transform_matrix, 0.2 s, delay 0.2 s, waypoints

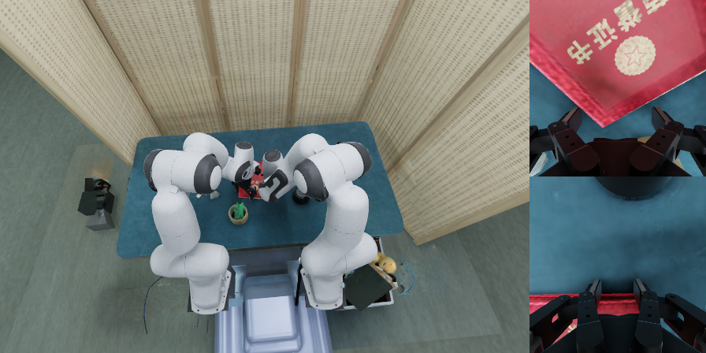R 402 -50 18, -1 -1 -100, -100 9 1, 40. L 393 100 16, -25 9 -96, -62 -78 9, 85. Camera -190 -9 1214, 50 0 -87, -4 -100 -2
right matrix: -0.087 -0.996 -0.007 0.402 -0.996 0.087 -0.009 -0.050 0.009 0.006 -1.000 0.018; gripper: 0.040
left matrix: 0.746 -0.618 -0.249 0.393 -0.618 -0.781 0.088 0.100 -0.250 0.088 -0.964 0.016; gripper: 0.085

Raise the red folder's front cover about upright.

right matrix: -0.086 -0.996 -0.005 0.402 -0.996 0.086 -0.006 -0.051 0.006 0.005 -1.000 0.019
left matrix: 0.745 -0.618 -0.252 0.393 -0.618 -0.781 0.091 0.096 -0.253 0.088 -0.963 0.024
